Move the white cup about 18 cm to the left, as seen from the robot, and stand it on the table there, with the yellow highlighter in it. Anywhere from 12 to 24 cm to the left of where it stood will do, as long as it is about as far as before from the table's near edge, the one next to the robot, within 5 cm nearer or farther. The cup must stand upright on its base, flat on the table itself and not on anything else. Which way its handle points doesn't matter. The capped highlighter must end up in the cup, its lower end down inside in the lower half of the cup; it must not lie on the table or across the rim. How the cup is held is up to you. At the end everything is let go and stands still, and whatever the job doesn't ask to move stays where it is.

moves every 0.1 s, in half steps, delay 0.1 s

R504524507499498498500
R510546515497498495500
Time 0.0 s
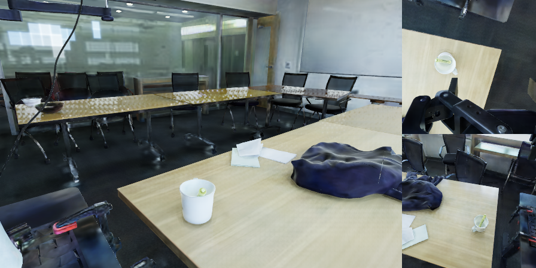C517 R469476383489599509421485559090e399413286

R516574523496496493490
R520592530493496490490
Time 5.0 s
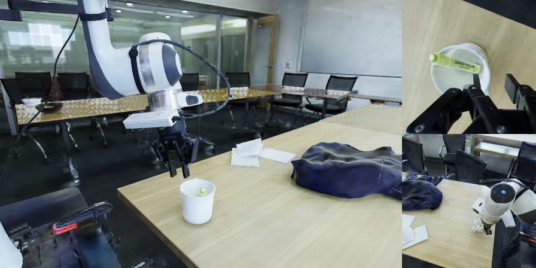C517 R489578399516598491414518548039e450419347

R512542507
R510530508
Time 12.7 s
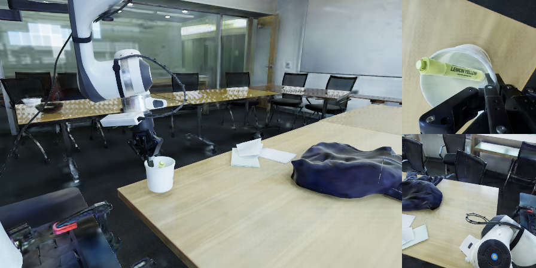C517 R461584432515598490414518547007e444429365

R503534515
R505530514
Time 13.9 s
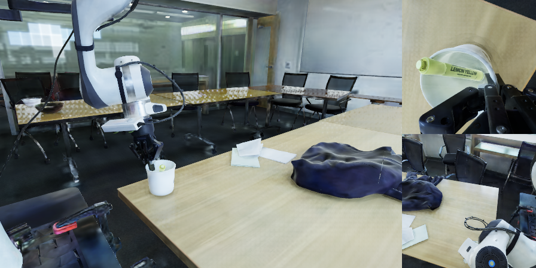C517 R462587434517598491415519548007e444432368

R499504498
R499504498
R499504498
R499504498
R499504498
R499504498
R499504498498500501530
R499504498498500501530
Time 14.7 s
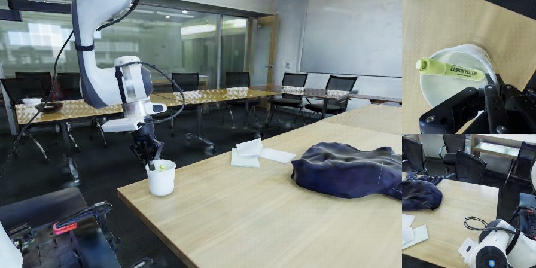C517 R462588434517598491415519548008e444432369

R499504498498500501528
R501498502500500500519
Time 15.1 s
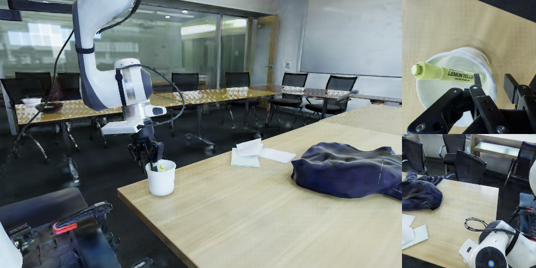C517 R461589434516598490414519548036e444433369

R503490501
R501492497
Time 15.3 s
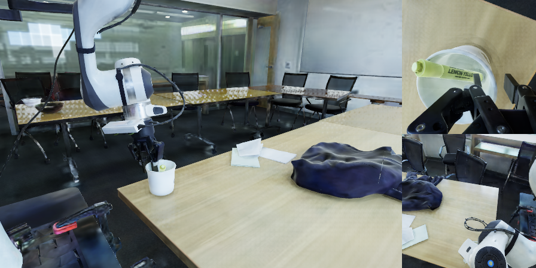C517 R462589434516598491415519548036e444433369

R499492496
R499494496
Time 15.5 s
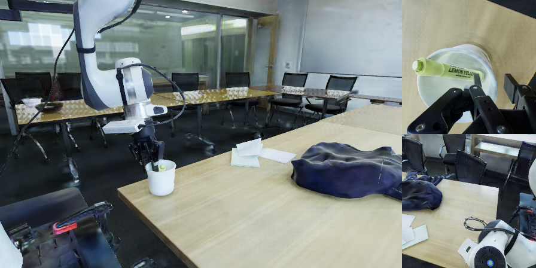C517 R462589434516598491415519548036e444433369

R498494497
R498494497
R495476496
R492460498
R487430499
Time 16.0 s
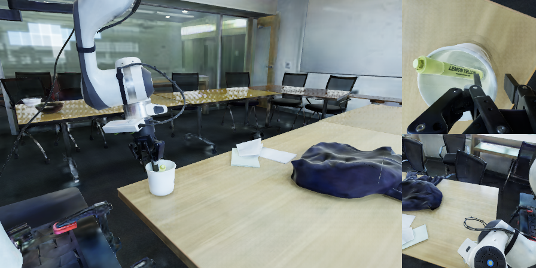C517 R462588435517598491414519548036e444433369

R481408496
R478400493
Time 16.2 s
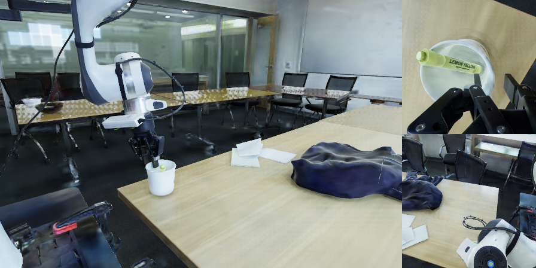C517 R461582437517598492414519548036e443430366

R478402489
R482432483
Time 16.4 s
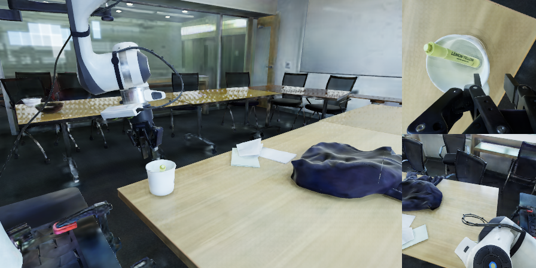C517 R460574438517598492414519548036e441426362

R487464480
R491488480
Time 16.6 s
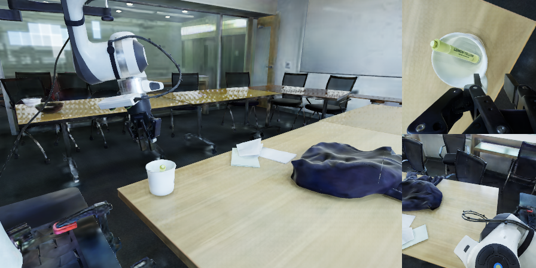C517 R459569438518598492414520548036e440423360

R492502481
R492504484
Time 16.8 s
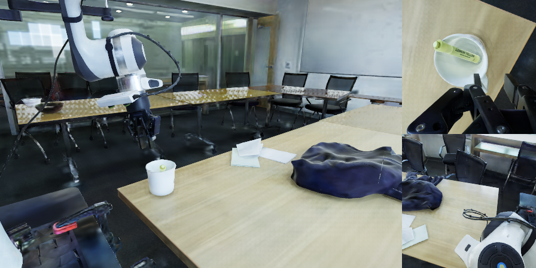C517 R459569437518598492414520548036e440423359

R492502488
R493500493
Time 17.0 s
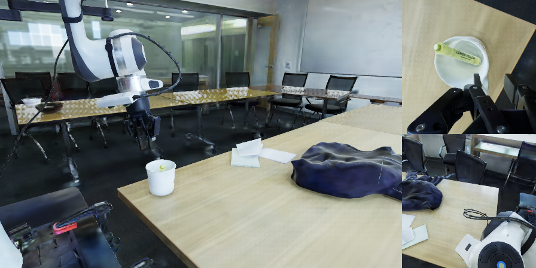C517 R459570436517598491414519548036e440423359

R495498496
R498498497
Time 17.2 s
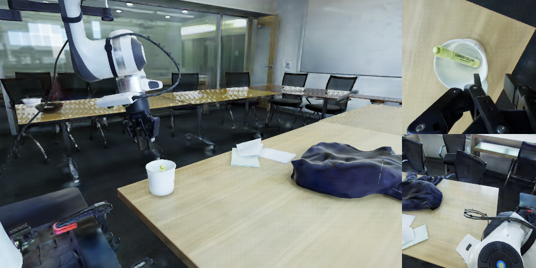C517 R458570436516598490414519548036e440423359

hold
hold
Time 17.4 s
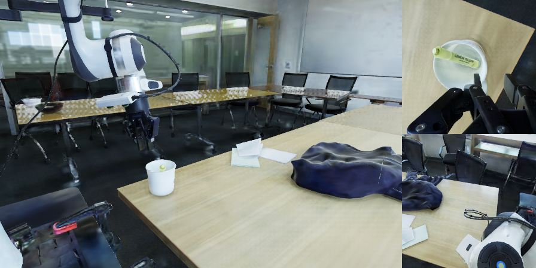C517 R458570435516598490414519548036e440423359

hold
hold
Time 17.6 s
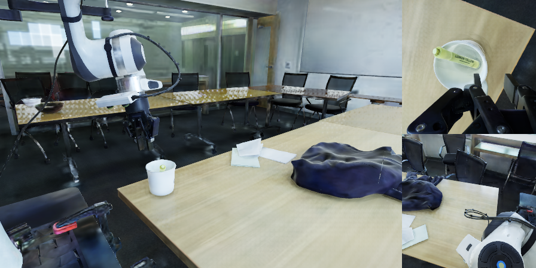C517 R458570435516598490414519548036e439423359

hold
hold
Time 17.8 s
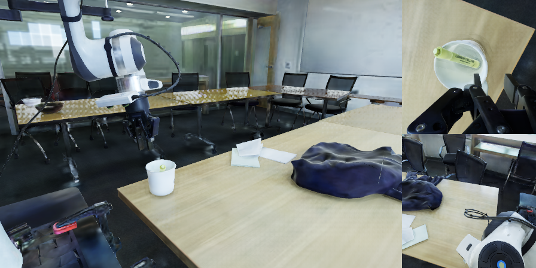C517 R458570435516598490414519548036e439422359

hold
hold
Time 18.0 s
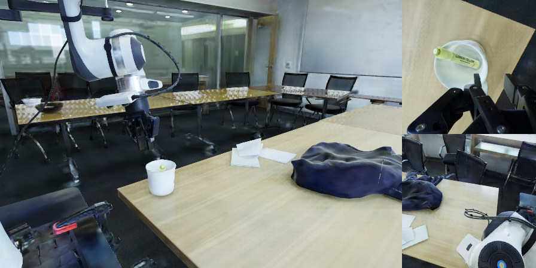C517 R458570435516598490414519548036e439422359

hold
hold
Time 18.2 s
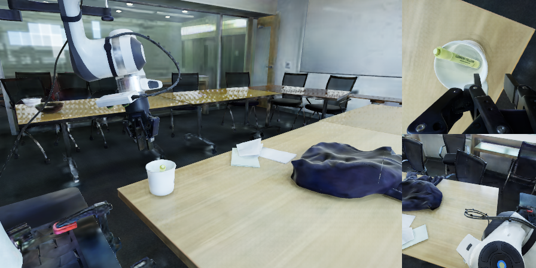C517 R458570435516598490414519548036e439422359

hold
hold
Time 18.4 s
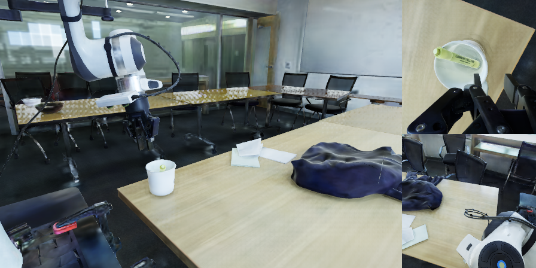C517 R458570435516598490414519548036e439422359

done
